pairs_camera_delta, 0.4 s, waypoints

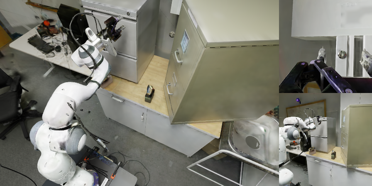R -98 -402 830, 71 -69 13, 13 31 94, 60. Camera 1104, 0 -57 -82

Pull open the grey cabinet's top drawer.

position x=+6 y=-16 z=+9 rotation rx=+0.5 ry=-0.5 rz=-0.3 grip=-1
